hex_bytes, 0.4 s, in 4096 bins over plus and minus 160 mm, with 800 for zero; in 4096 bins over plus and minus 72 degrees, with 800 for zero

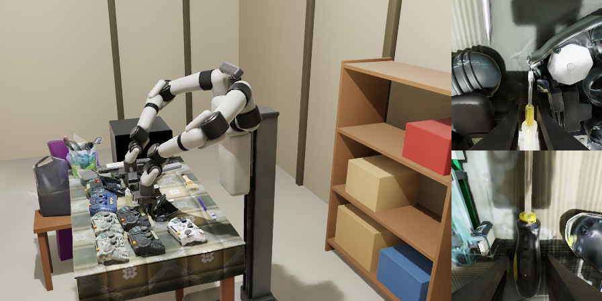R -408 817 1748, 2 100 0, -96 2 -28, 34. L -302 816 1514, -2 100 0, 93 2 37, 16. Base. Camera 830, 0 34 94, 100 0 0

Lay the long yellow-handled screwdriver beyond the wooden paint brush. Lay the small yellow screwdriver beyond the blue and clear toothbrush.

80A8128077F88057F9EA58277FB810805805808FFF800800800
